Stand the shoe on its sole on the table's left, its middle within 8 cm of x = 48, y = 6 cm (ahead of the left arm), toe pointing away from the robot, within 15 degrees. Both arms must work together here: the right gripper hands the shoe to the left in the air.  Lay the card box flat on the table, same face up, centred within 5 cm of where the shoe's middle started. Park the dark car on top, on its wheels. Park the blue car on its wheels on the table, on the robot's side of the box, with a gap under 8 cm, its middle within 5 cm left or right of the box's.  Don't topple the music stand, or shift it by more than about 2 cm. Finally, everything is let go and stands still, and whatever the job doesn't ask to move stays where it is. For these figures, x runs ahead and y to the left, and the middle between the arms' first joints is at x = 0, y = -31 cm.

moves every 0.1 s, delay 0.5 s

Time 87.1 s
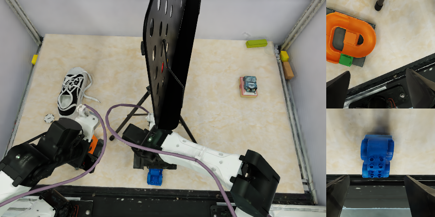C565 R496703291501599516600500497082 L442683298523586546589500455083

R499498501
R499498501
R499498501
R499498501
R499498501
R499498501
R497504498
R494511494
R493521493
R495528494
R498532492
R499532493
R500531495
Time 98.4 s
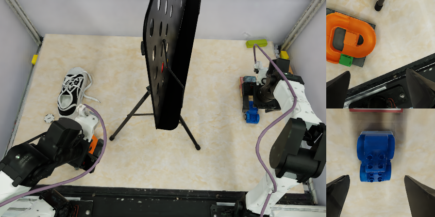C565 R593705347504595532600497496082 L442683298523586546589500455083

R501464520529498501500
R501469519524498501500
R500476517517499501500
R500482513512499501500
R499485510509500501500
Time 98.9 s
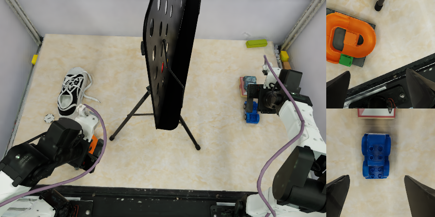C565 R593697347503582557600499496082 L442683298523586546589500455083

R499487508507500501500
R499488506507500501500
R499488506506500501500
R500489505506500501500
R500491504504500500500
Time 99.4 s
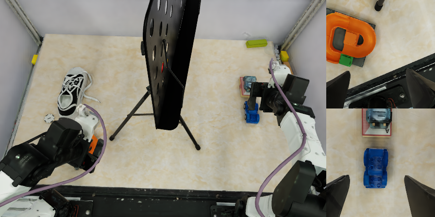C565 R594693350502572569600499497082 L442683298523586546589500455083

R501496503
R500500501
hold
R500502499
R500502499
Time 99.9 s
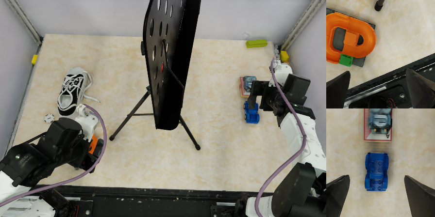C565 R593690351502568573600500497082 L442683298523586546589500455083

R500502499
R500502499
R500502499
R500502499
R500502499
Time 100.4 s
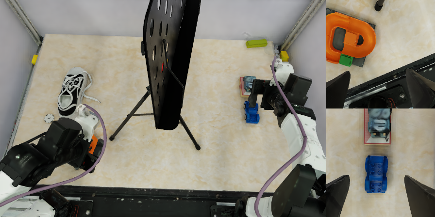C565 R594689352502568574600500497082 L442683298523586546589500455083

R500502499
R500502499
R500502499
R500502499
R500502499
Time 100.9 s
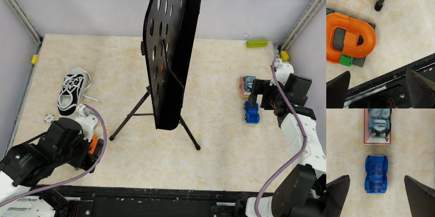C565 R594689352502568574600500497082 L442683298523586546589500455083

R500502499
R500502499
hold
hold
hold
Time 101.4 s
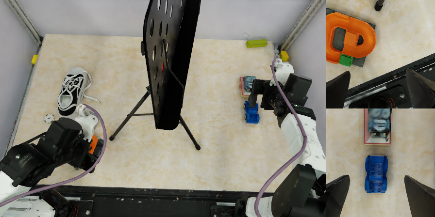C565 R594689352502568574600500497082 L442683298523586546589500455083

done
